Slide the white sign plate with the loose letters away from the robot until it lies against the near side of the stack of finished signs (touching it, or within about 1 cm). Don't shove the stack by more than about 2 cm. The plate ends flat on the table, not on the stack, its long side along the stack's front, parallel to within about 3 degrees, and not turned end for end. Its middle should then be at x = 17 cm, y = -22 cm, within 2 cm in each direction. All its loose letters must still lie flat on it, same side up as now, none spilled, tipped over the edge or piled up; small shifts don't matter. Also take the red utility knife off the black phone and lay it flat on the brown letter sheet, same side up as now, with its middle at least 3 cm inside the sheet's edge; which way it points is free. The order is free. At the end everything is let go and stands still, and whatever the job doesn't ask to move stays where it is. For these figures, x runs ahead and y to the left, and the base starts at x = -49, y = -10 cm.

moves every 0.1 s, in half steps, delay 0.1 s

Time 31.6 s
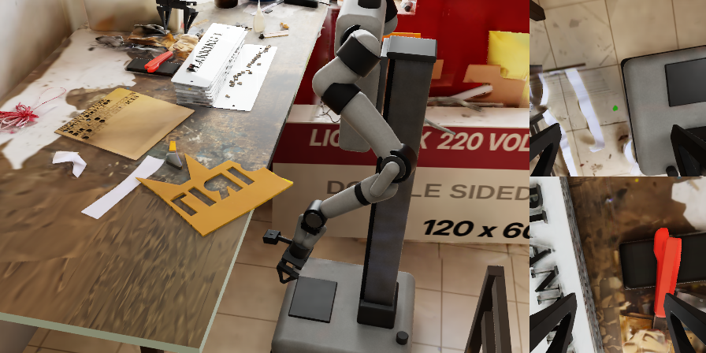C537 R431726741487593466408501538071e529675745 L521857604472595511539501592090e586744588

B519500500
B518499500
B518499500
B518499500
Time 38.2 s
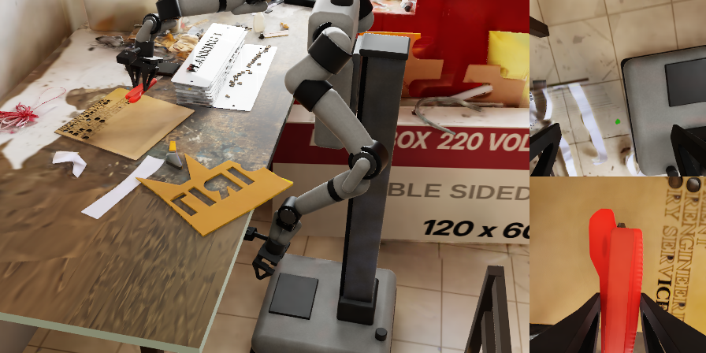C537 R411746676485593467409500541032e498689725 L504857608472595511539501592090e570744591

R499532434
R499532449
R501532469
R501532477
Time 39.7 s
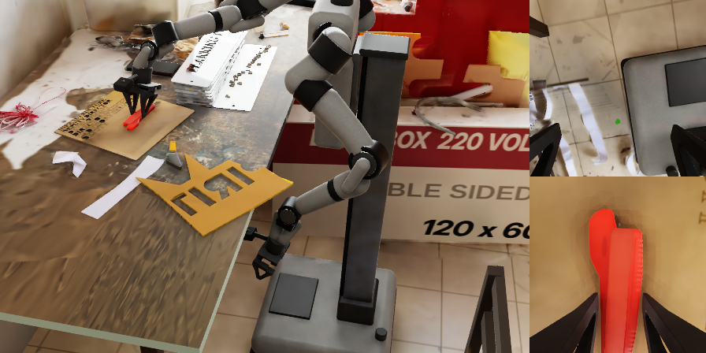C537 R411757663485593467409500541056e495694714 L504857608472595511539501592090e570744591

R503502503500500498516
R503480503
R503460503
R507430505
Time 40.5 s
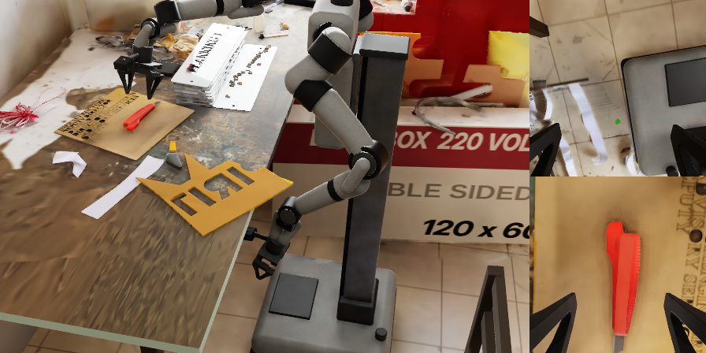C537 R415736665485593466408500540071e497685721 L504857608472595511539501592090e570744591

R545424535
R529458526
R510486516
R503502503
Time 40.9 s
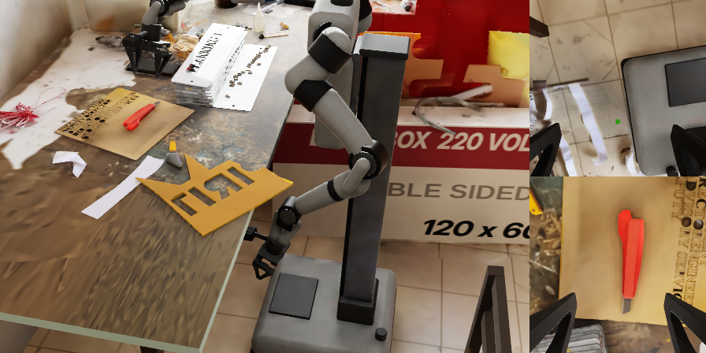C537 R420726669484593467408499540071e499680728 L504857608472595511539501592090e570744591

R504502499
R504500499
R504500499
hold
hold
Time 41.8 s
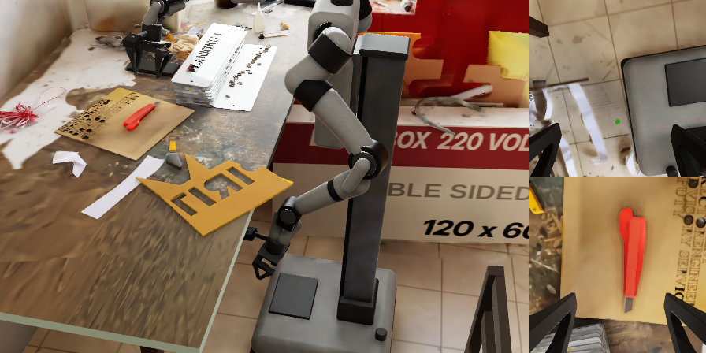C537 R420727669485593467409500541071e499680728 L504857608472595511539501592090e570744591

hold
hold
hold
hold
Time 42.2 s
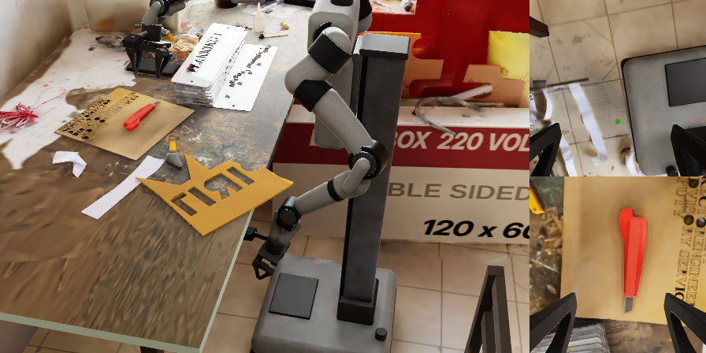C537 R420727669485593467409500541071e499680728 L504857608472595511539501592090e570744591

hold
hold
hold
hold
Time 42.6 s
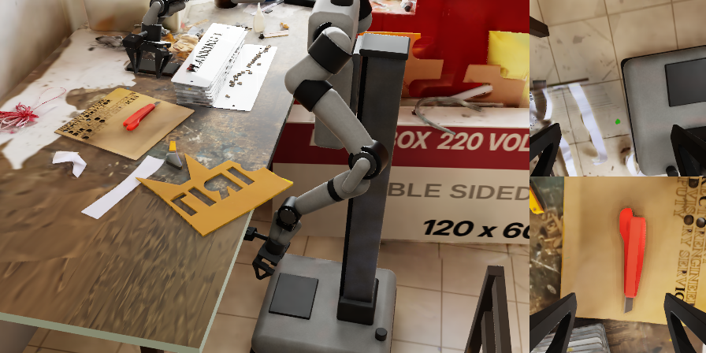C537 R420727669485593467409500541071e499680728 L504857608472595511539501592090e570744591

done
